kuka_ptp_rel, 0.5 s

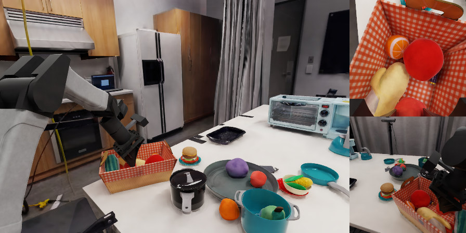R joints 42 121 92 -38 22 40, 364 282 76, 50 -4 -86, -4 -100 2, 38. Camera 120 -319 423, 59 76 -26, 78 -62 -4

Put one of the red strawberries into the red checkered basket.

PTP_REL {A1 0.10, A2 0.00, A3 0.00, A4 0.44, A5 0.25, A6 0.02}
GRIP(67.5)
